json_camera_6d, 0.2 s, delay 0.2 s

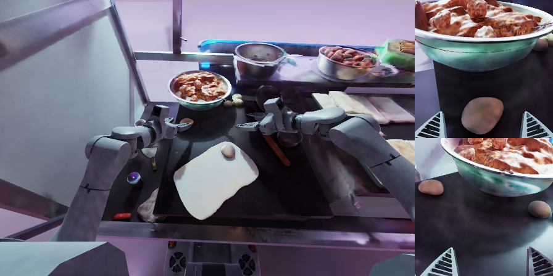R 172 -79 723, -58 -10 81, 67 -63 40, 79. L -131 -77 748, 32 -26 91, 93 28 -25, 87. Base. Head 0 50. Camera 580, 0 -64 -77
{"right": {"position": [0.172, -0.079, 0.723], "rotation": [-0.464, -0.772, -0.434, 0.667, -0.627, 0.402], "gripper": 0.079}, "left": {"position": [-0.131, -0.077, 0.748], "rotation": [0.193, -0.922, -0.336, 0.926, 0.284, -0.248], "gripper": 0.087}, "base": [0.000, 0.000, 0.000], "head": [0.000, 0.878]}

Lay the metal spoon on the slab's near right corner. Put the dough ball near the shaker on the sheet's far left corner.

{"right": {"position": [0.152, -0.155, 0.731], "rotation": [-0.470, -0.775, -0.422, 0.613, -0.631, 0.476], "gripper": 0.080}, "left": {"position": [-0.131, -0.077, 0.748], "rotation": [0.192, -0.922, -0.336, 0.926, 0.284, -0.248], "gripper": 0.088}, "base": [0.000, 0.000, 0.000], "head": [0.000, 0.878]}
